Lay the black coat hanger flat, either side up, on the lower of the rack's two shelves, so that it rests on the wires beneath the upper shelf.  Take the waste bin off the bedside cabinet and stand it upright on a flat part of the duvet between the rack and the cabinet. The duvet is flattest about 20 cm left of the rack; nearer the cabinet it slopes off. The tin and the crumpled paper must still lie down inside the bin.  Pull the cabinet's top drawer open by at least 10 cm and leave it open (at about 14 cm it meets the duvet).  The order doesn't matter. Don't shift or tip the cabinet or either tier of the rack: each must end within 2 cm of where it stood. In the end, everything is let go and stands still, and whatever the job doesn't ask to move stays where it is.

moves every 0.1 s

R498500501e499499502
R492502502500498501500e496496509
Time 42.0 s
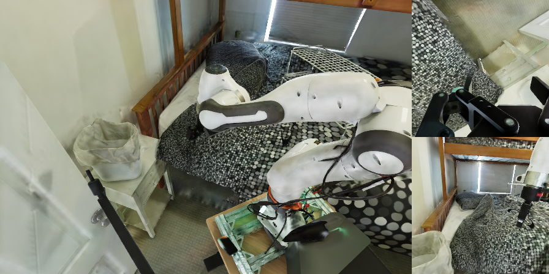C546 R492671414487599504416491446088e592576338

R482504505500497503500e491491519
R469508509500494505500e484486532
R457513513499492506500e475481546
R447519517499490506500e464479558
R438527521499489506500e452479568
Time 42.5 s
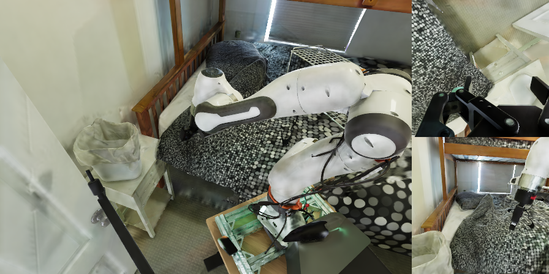C546 R481674417479598505421486441088e586573348

R431536524499489506500e439482575
R427547526501489506500e428489579
R425558528502489505500e418498578
R427569528505488504500e409509574
R430579528507488503500e402520567
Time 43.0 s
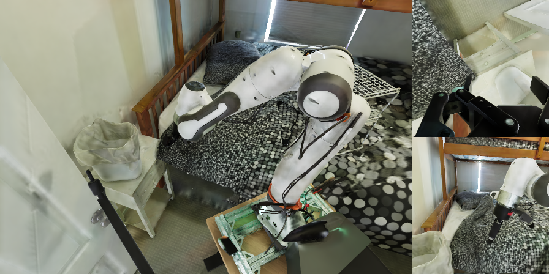C546 R459691424470595505430482431088e564570371

R434587527509488502500e398532559
R440593526512487501500e396543548
R448596524514487500500e398553537
R455596522517486500500e402561525
R463594520518485500500e410567515
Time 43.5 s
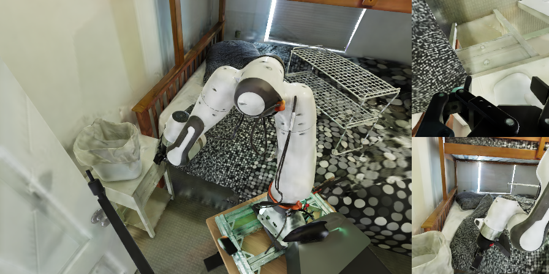C546 R442724430468594514441492420088e531584386

R470588517519484500500e418570506
R476580515519484500500e429570499
R481571514518484500500e440567493
R484560512517485500500e450562490
R487548511515487501500e461554488
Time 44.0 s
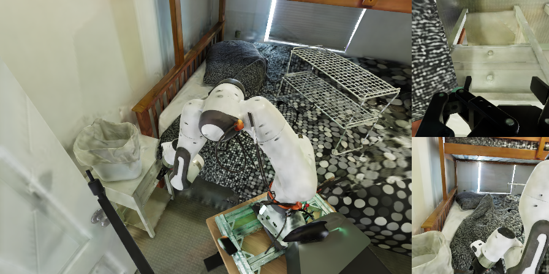C546 R438752432465590526457510410088e509605387

R488536508512490501500e471544489
R488523506509492501500e481531492
R489511506506495501500e489519495
R490502507504497501500
R492498508503498501500
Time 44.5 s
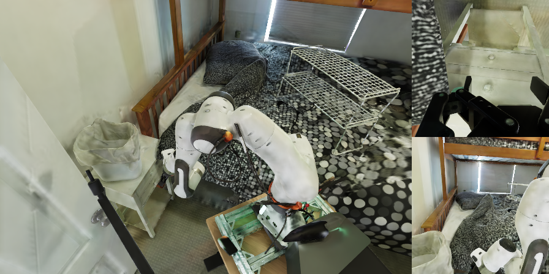C546 R437760432463588530463516408088e502615385

R493497507503499501500
R495498506503499501500
R496499505
R498500502
hold
